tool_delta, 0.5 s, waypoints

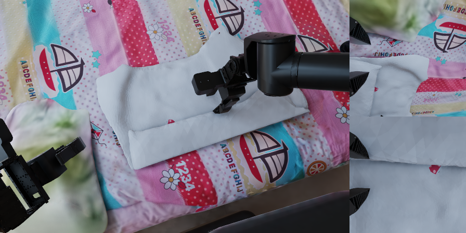R 122 891 334, -24 97 -7, -32 0 95, 49. L -241 708 152, 19 81 55, 85 -42 32, 45. Camera 929, 0 95 31, 100 0 0

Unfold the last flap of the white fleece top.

R498496512500500500501 L500500500499501499501
